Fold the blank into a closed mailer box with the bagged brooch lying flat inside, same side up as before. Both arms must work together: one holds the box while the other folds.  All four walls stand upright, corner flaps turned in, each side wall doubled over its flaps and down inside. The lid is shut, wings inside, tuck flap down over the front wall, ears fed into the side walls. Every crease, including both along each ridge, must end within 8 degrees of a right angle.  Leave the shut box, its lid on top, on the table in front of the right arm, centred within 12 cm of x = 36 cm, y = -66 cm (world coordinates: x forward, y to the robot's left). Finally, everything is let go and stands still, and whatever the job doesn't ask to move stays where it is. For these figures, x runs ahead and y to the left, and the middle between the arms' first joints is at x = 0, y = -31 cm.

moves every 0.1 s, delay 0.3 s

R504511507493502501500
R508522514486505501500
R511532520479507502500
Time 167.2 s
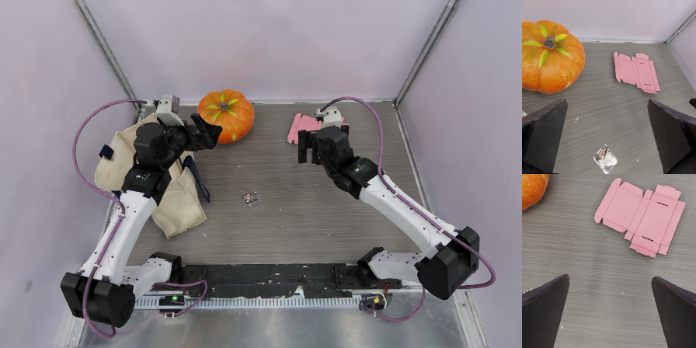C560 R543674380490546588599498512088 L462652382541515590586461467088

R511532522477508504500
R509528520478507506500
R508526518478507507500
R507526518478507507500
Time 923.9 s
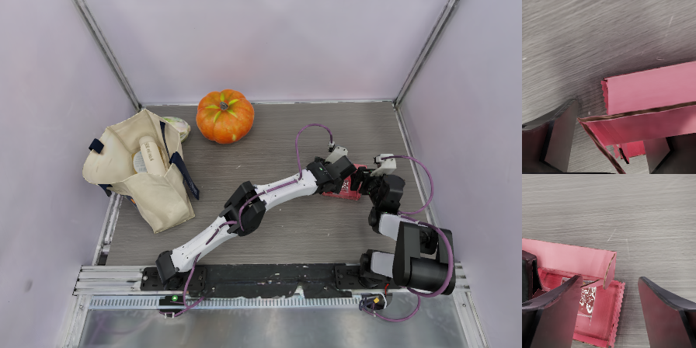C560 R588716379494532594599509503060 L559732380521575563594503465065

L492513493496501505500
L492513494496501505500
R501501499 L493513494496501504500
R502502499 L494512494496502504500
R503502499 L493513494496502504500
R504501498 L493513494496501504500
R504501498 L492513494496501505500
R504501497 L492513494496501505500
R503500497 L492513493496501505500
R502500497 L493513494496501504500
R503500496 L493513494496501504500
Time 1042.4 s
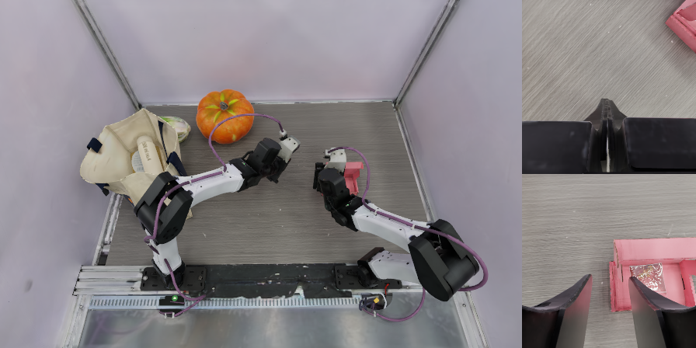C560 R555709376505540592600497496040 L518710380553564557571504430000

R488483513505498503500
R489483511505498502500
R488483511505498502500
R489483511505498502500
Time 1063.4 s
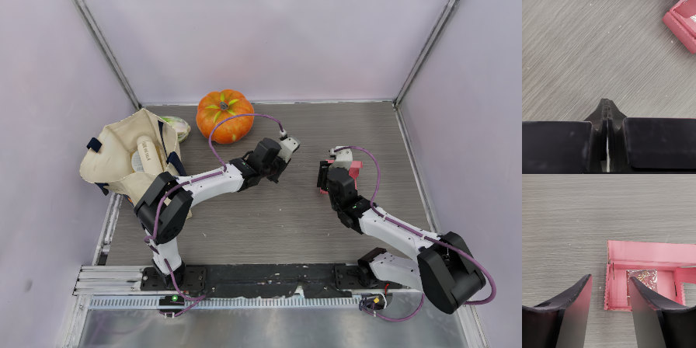C560 R557704375501536593600499499040 L518710380553564557571504430000

R499502493
R500502495
R501501498
hold
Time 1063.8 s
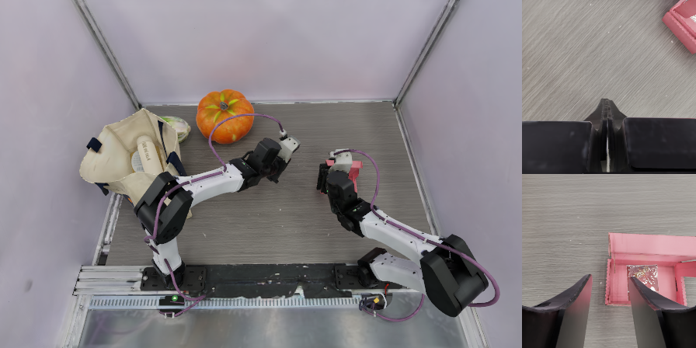C560 R556704373501535594600499499040 L518710380553564557571504430000

hold
hold
hold
hold
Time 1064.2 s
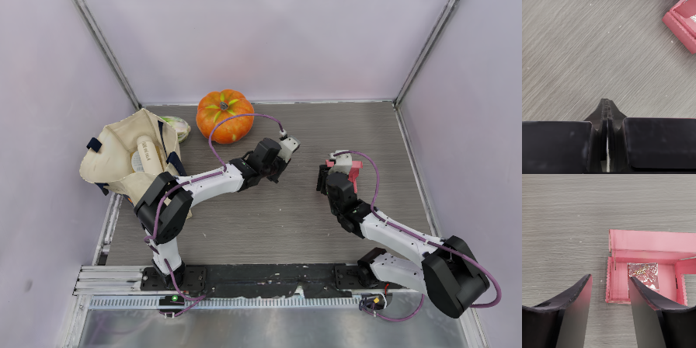C560 R556705372501535594600499499040 L518710380553564557571504430000

hold
hold
hold
R498501502499504499500
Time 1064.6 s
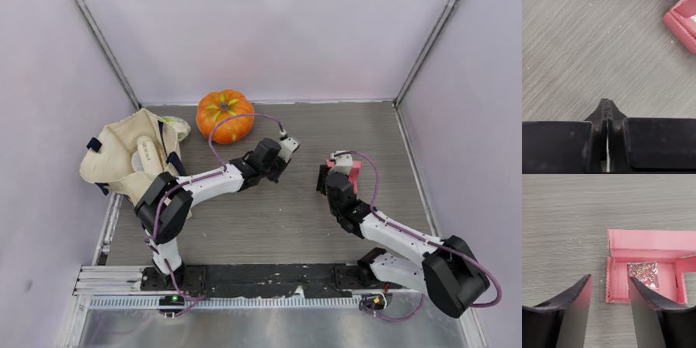C560 R556704372503535594600500497040 L518710380553564557571504430000

R496500504499507499500
R494499506499511500500
R494491509501514501500
R495484517504512502500
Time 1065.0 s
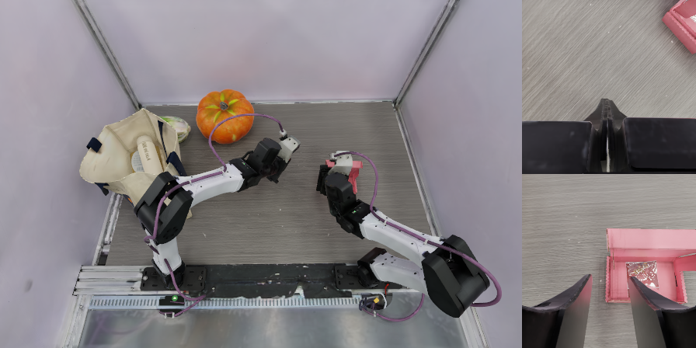C560 R556706372504536593600499496040 L518710380553564557571504430000

R497485520504508502500
R499488521503505502500
R499488520503503502500
R498485521504502503500
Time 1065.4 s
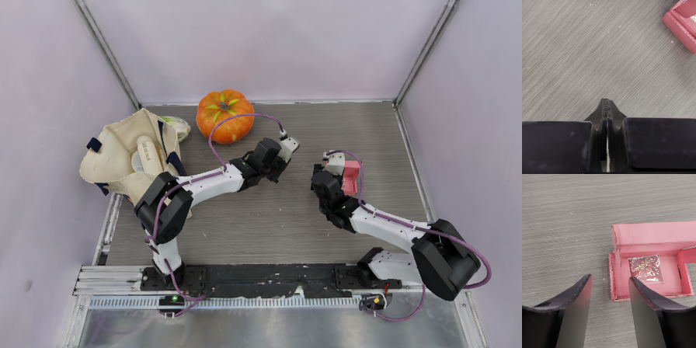C560 R554707373513538592599497487040 L518710380553564557571504430000

R497484520505501504500
R496484520505500504500
R495484520505499503500
R494484520505499503500
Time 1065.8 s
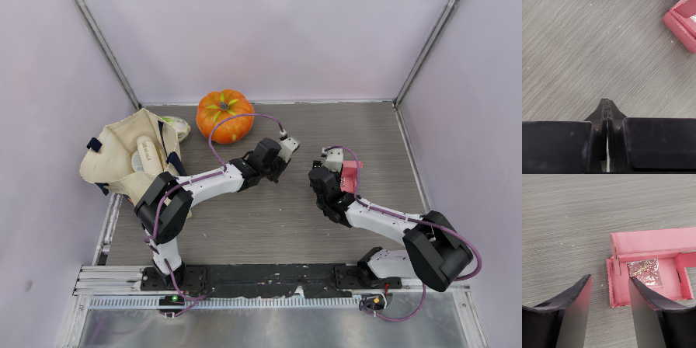C560 R555708376517539591599495484040 L518710380553564557571504430000

R493484518504498503500
R494485515504498503500
R494485512504498503500
R494486511504498502500
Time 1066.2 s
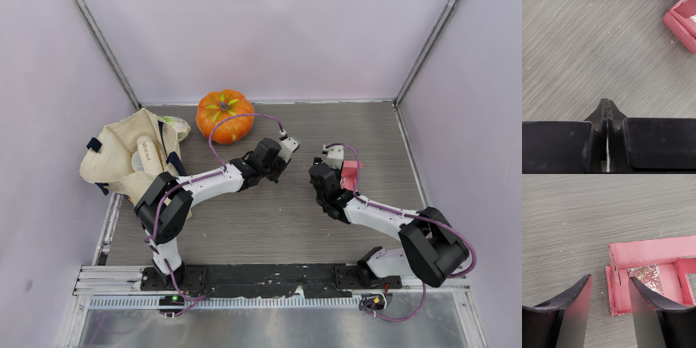C560 R555708379518538591598496482040 L518710380553564557571504430000

R494486511504498502500
R494486510504498502500
R495487509504498502500
R497491506502499502500
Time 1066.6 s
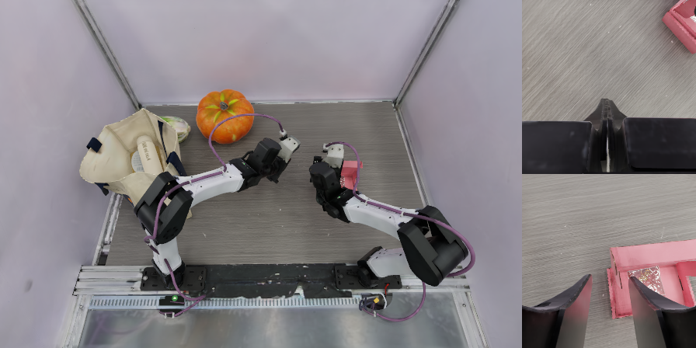C560 R555707380518538591598497482040 L518710380553564557571504430000

R498496503
hold
hold
R501503498
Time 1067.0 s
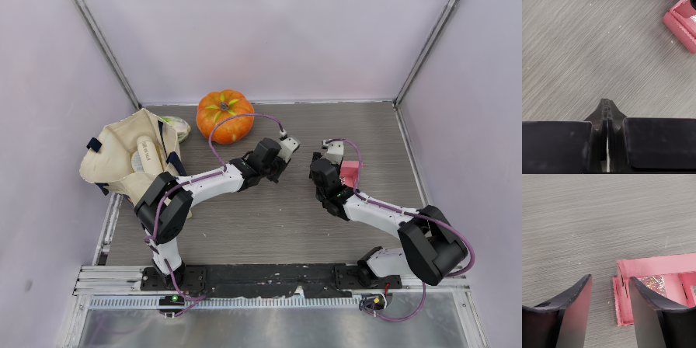C560 R553704382516536592599499484040 L518710380553564557571504430000

R501503498
R501503498
R501503499
R501503498
R501503498
R501503499
R501503499
R501502499
hold
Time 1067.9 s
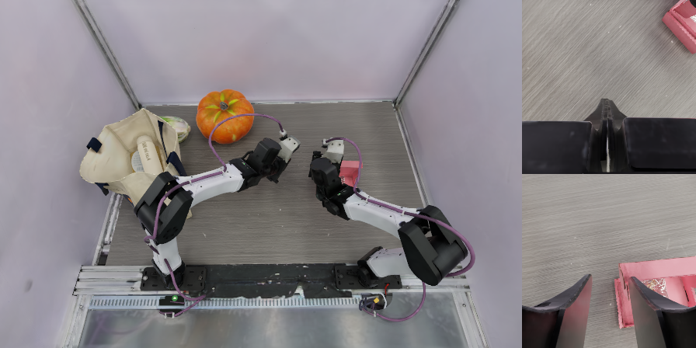C560 R553703383515535592599500484040 L518710380553564557571504430000

hold
hold
hold
R499500500
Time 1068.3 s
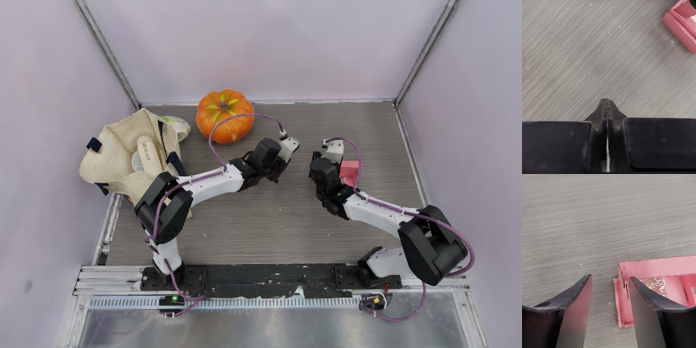C560 R553704382515536592599499484040 L518710380553564557571504430000

R498500500
R497500500
R497500500
R496499501
R496498501
R495496501
R495495501
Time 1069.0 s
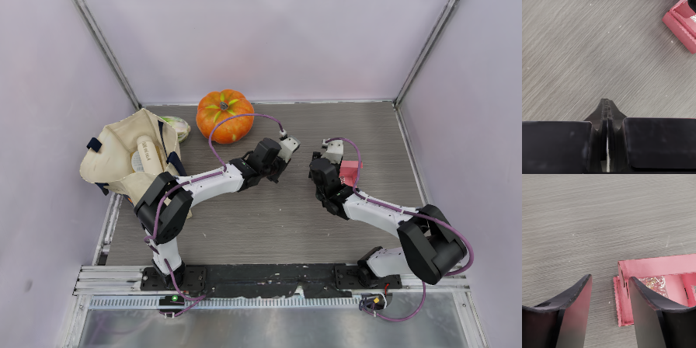C560 R553705382515537592599499484040 L518710380553564557571504430000

R496494501
R496494502
R497494502
R497493502
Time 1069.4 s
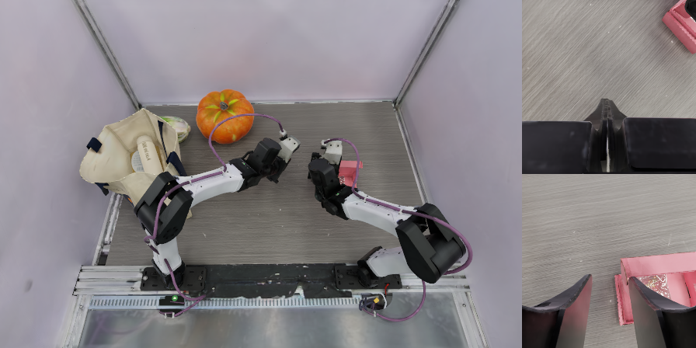C560 R552706382515538591599499484040 L518710380553564557571504430000

R497493502
R498494502
R499496501
hold
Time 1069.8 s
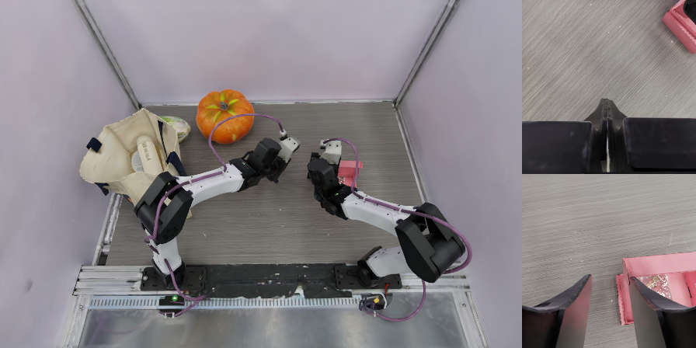C560 R552705382515537592599499484040 L518710380553564557571504430000

hold
hold
hold
hold
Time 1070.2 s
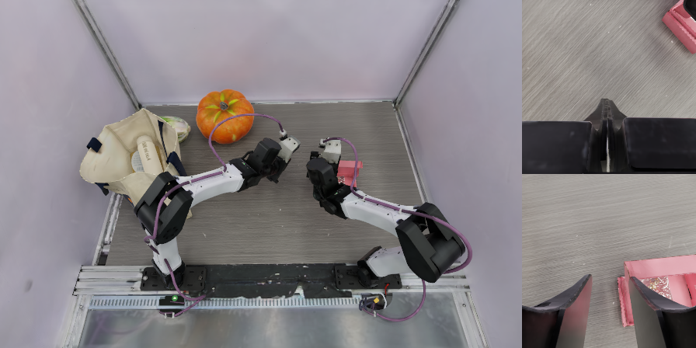C560 R552704383516536592599499483040 L518710380553564557571504430000

R499500500
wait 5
R499501500
hold
hold
hold
hold
R499499500
hold
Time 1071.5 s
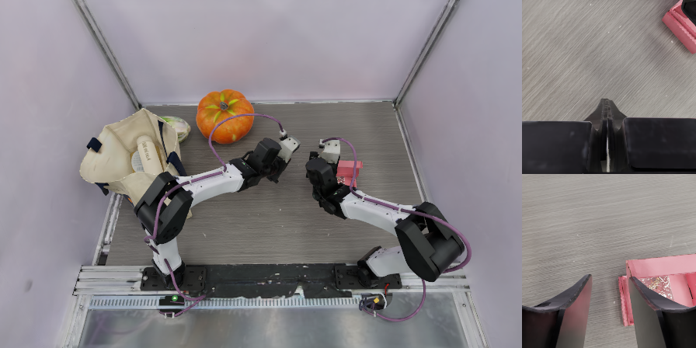C560 R551704382516536592599499483040 L518710380553564557571504430000

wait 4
R501500500
R503500500
R504500500
R505500500
R506500499
R506500498
R507499497
R508500496
R508500496
R507502495
R506504495
R505506495
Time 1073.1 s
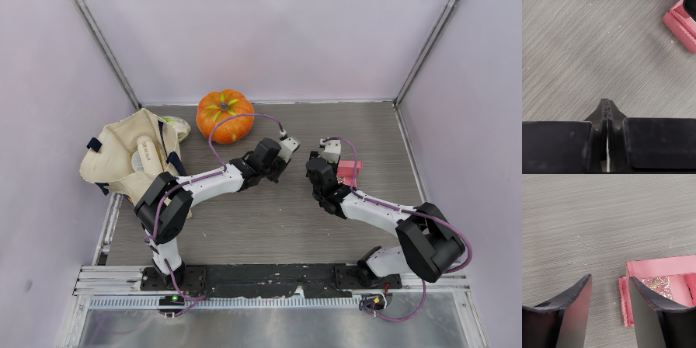C560 R551703383516535592598500483040 L518710380553564557571504430000

R506506495
R506506495
R505505495
R503504497
R500503498
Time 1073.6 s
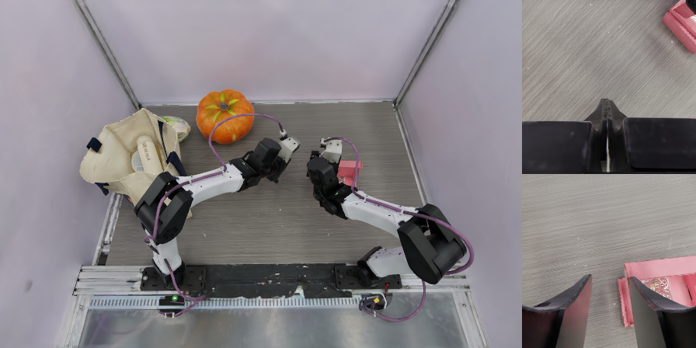C560 R552703382516535592598501483040 L518710380553564557571504430000

R500503499
hold
hold
hold
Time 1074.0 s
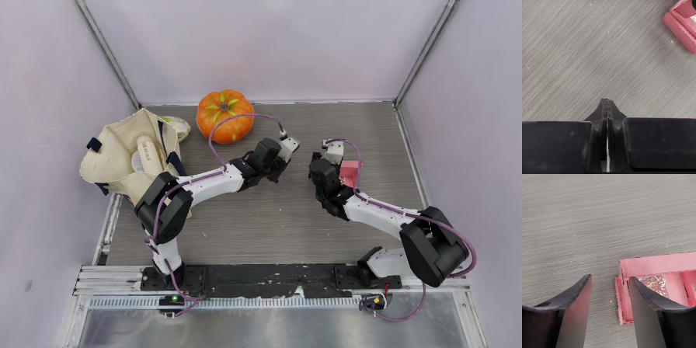C560 R553704381515536592599500483040 L518710380553564557571504430000

hold
R502500486501500500460
R503500471501500500460
R503500470501501500472
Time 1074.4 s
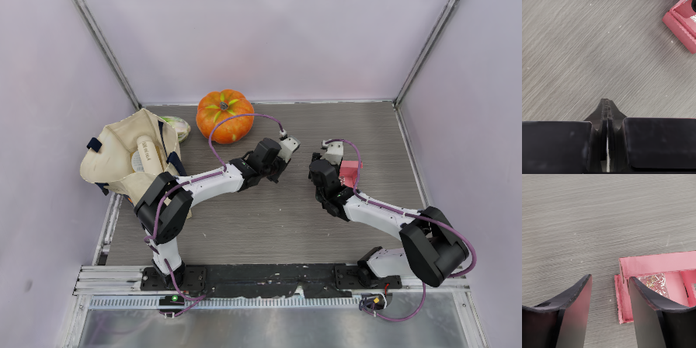C560 R553704381515536592599500484040 L518710380553564557571504430000

R511500470500499500500
R522506472497499500500
R530515470495498499500
R530516468494495499500 L510495502500504499500
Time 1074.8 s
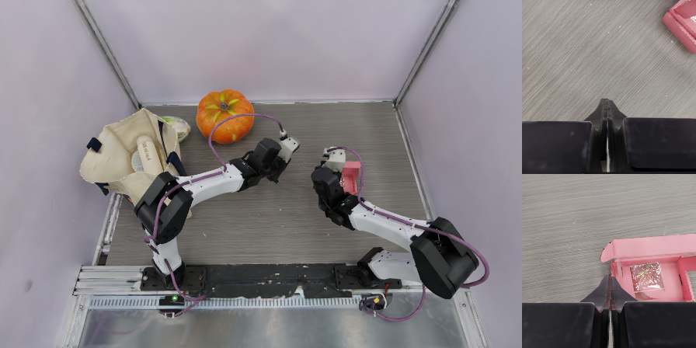C560 R553704375513535593599500487000 L518710380553564557571504430000

R528516469493493499500 L520490505501507498500
R524518469492492498500 L527487507501509497500
R524525474492490498500 L536483509500513497500
R524532478491488497500 L540483507499515497500
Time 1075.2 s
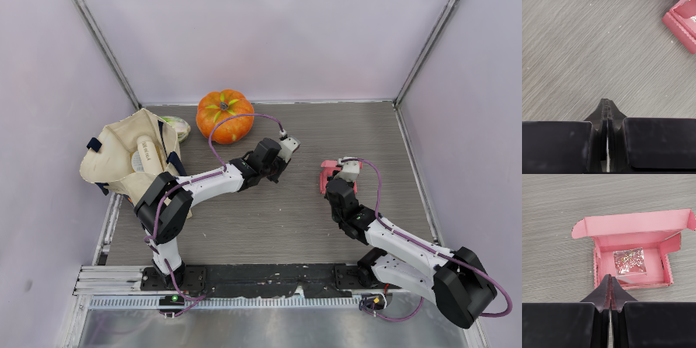C560 R562705366511536593599502488000 L518710381553563556571503430000

R516531485491490497500 L531489503499513499500
R513531486491487497500 L532490501499514499500
R510528487493485498500 L533491500498515500500
R508522489495487499500 L529492500498513500500
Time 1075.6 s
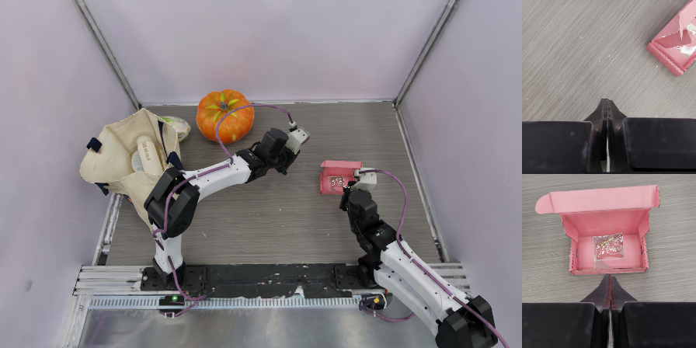C560 R573709359508538592600503490000 L528704386561559553565502424000

R501514493497489499500 L530495504499516499500
R487505497497488500500 L526501503498517500500
R487505498497491500500 L528501507499518500500
R493505499497495500500 L522503503499514500500
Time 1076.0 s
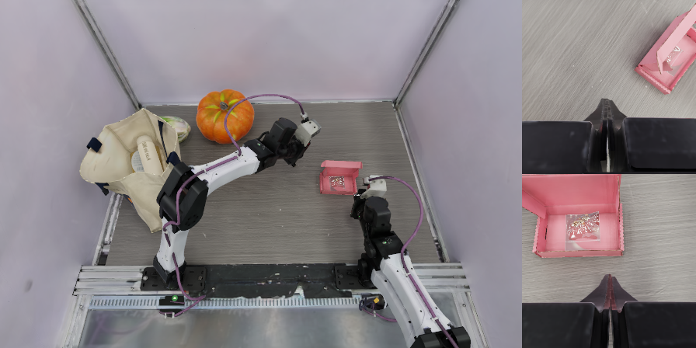C560 R581716356505542591600501494000 L536700389567557548558501418000

R495504499498497500500 L515504501499512501500
R496503500 L511502502499511500500
R498500500 L512499505499510500500
R499499501 L510500506499509499500
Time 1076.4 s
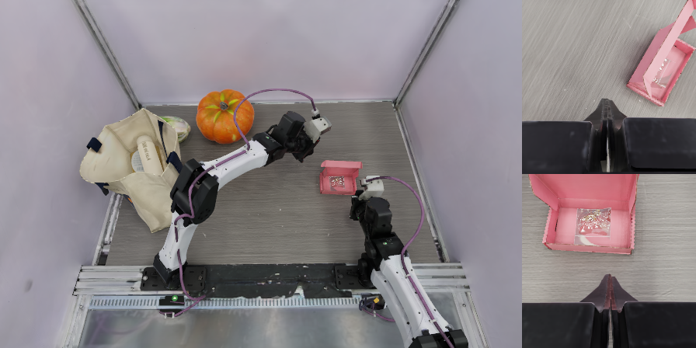C560 R578717355498544590600500502000 L545700392574556539546500411000

R499498501 L507502505499508500500
R500498501 L506503503498507501500
L506502503499507501500
R500498501 L506502504499507500500
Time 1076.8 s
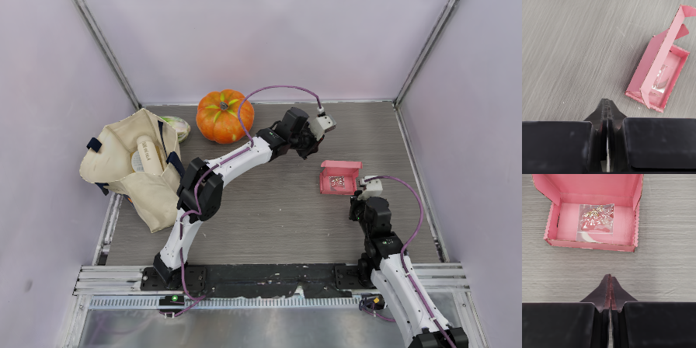C560 R578718355497545589600500504000 L549699393577554534540500408000

R500498501 L504503502499506500500
R501498501 L502504501498505501500
R501498501 L499503500498504501500
R501498501 L499502500498503501500
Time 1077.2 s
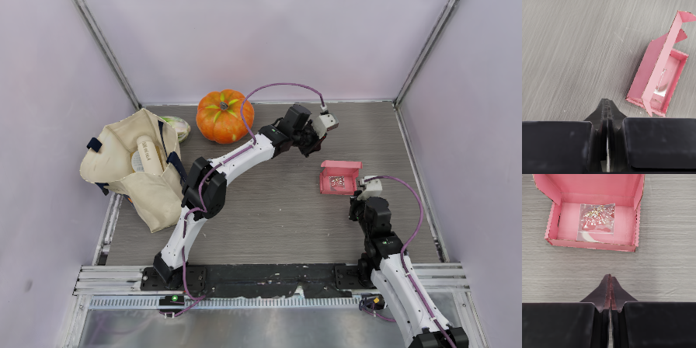C560 R577718355496545589600500504000 L552698395579554530536500407000

R501498501 L498502499499503500500
R501498501 L498502500
L498502500
L499502500
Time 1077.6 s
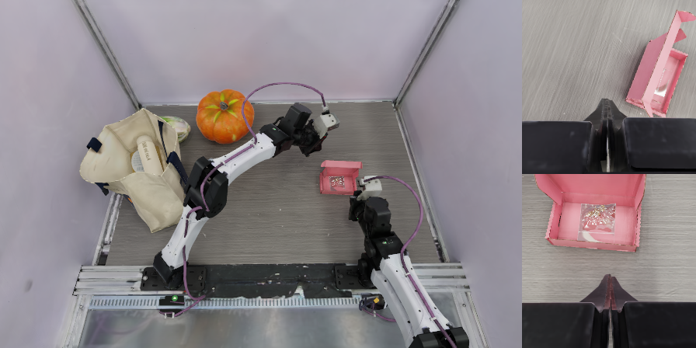C560 R577718355496545589600500504000 L552699395579554528534500406000

L500502499
L501502499
hold
hold
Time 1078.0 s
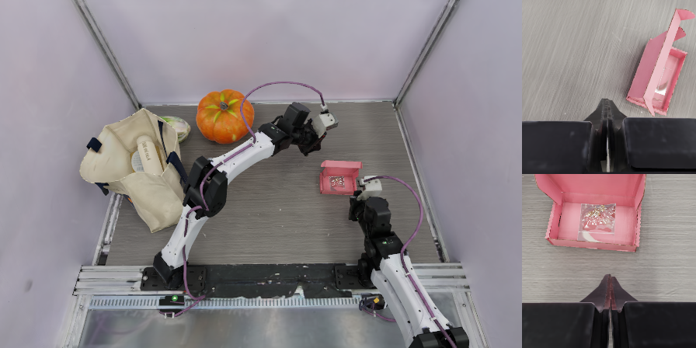C560 R577718355496545589600500504000 L551699395580554527532499405000

hold
L501498500
L501498500
hold
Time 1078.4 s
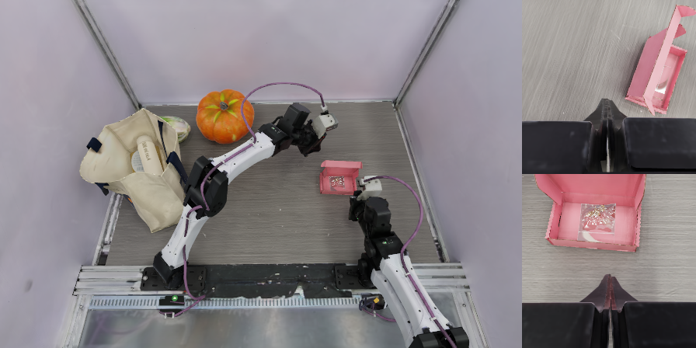C560 R577718355496545589600500504000 L551700395580555526532499405000

hold
L512500498
L525501496500501498500
L535502495501501497500
L539508491
L529510489
L525509490
L519509493498498501500
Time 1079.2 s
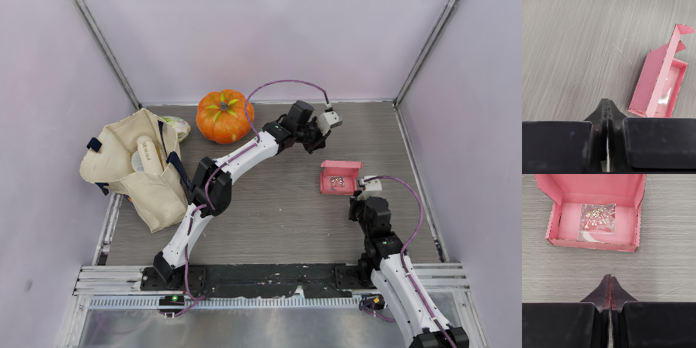C560 R577718355496545589600500504000 L557698397582551527531501405000

L519507496498497501500
L517509497498497501500
L511510497498497502500
L505514495497497503500
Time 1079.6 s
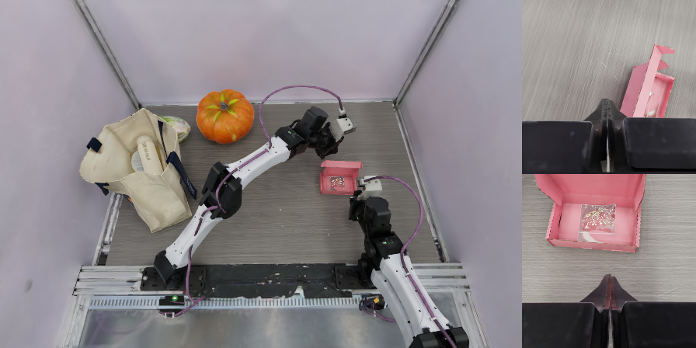C560 R577718355496545589600500504000 L567700393583550524528501404000

L503514493498497503500
L502512494498497502500
L502514495499497501500
L502514496
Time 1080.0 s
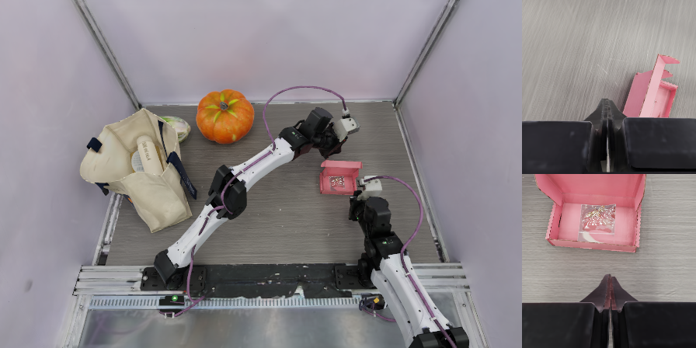C560 R577718355496545589600500504000 L570702394583550525529500404000

L503510496
L504498498501498498500
L505490498502498497500
L505486499502498497500
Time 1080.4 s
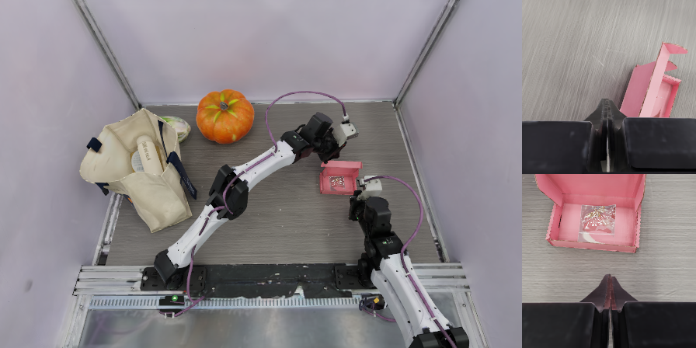C560 R577718355496545589600500504000 L569709393581554524529498404000

L505487499502498497500
L504487498502498497500
L504487498502498497500
L504488498502498498500
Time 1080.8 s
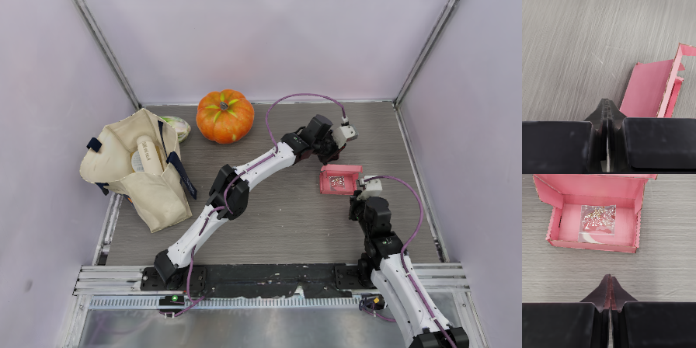C560 R577718355496545589600500504000 L569710393580554524529498404000

L502488498
L501486500
L499486501
L498488502
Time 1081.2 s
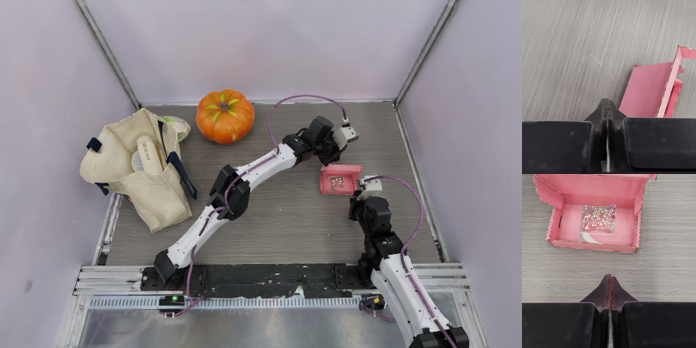C560 R577718355496545589600500504000 L570711392581554525530498405000

L499491501
L499498501
L499505501
L498508501
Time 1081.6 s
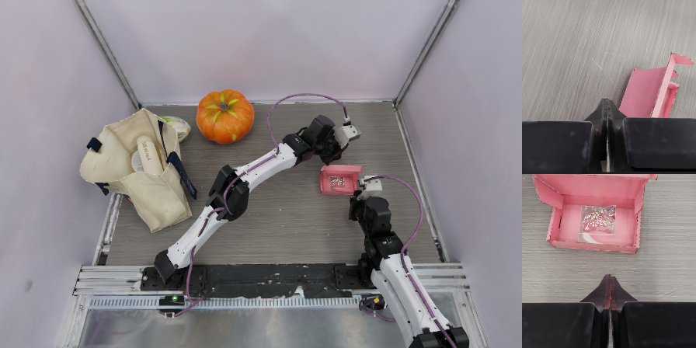C560 R577718355496545589600500504000 L571706392581552526531500405000

L499508500
L499508499
L500508499
L499507499
L500507499
L500507499
L500507499
L499507500
L499506500
L499506500
L500506499
L500507495
L500507492
L499507489
L500497489
L503484488503501496500
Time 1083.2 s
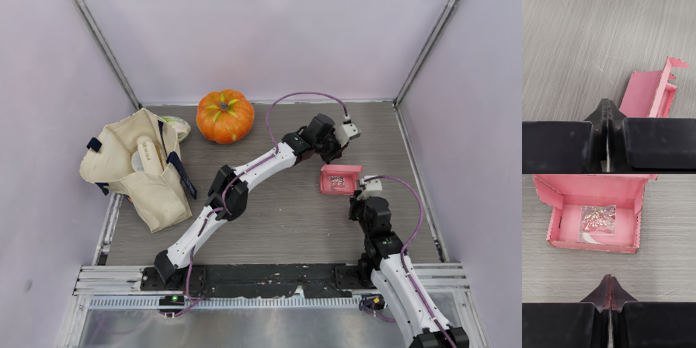C560 R577718355496545589600500504000 L570707392581552526531499405000

L506470488504501494500
L508459493506500492500
L508456497507499491500
L507458499506499491500
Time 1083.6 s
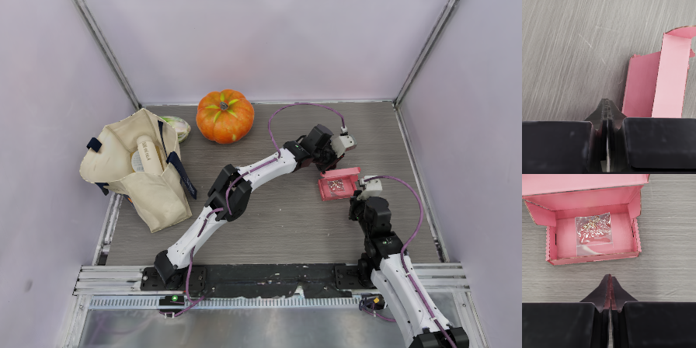C560 R577718355496545589600500504000 L568719387577560522530496405000

L505464499505499492500
L505468498505499493500
L504470497504499494500
L505469496504499494500
